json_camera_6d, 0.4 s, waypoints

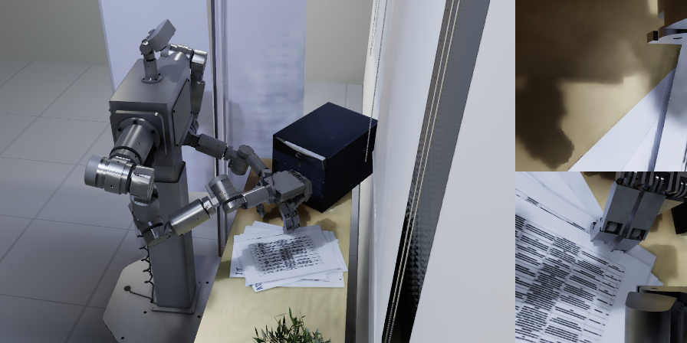R 91 95 1931, -12 60 79, -99 3 -17, 94, tips -59 -42 149, -89 -149 147, -64 -168 144, -6 -90 64. L 70 172 2098, -17 79 58, 85 42 -32, 95, tips -60 62 142, -80 167 130, -60 197 128, -11 105 32. Camera 1374, 0 -83 -56
{"right": {"position": [0.091, 0.095, 1.931], "rotation": [0.122, 0.798, -0.590, -0.986, 0.029, -0.165], "gripper": 0.094, "thumb": [-0.059, -0.042, 0.149], "index": [-0.089, -0.149, 0.147], "middle": [-0.064, -0.168, 0.144], "ring": [-0.006, -0.090, 0.064]}, "left": {"position": [0.070, 0.172, 2.098], "rotation": [0.501, -0.443, 0.743, 0.849, 0.417, -0.325], "gripper": 0.095, "thumb": [-0.060, 0.062, 0.142], "index": [-0.080, 0.167, 0.130], "middle": [-0.060, 0.197, 0.128], "ring": [-0.011, 0.105, 0.032]}}

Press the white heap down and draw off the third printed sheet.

{"right": {"position": [0.047, 0.219, 1.940], "rotation": [-0.109, 0.691, -0.715, -0.977, -0.207, -0.052], "gripper": 0.096, "thumb": [-0.059, -0.043, 0.149], "index": [-0.089, -0.149, 0.147], "middle": [-0.064, -0.168, 0.144], "ring": [-0.006, -0.090, 0.064]}, "left": {"position": [0.070, 0.172, 2.098], "rotation": [0.501, -0.443, 0.743, 0.849, 0.418, -0.324], "gripper": 0.096, "thumb": [-0.060, 0.062, 0.142], "index": [-0.080, 0.167, 0.130], "middle": [-0.060, 0.197, 0.128], "ring": [-0.011, 0.105, 0.032]}}
